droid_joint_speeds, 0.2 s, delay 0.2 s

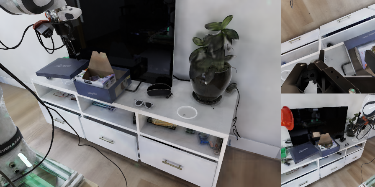R joints -5 -30 11 -152 4 132 24, 413 38 419, 14 1 -99, 36 93 6, 71. Camera -140 -647 722, 71 45 -54, 49 -87 -7

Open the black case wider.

[-0.13, 0.40, -0.02, 0.20, -0.08, 0.24, 0.13, 0.30]
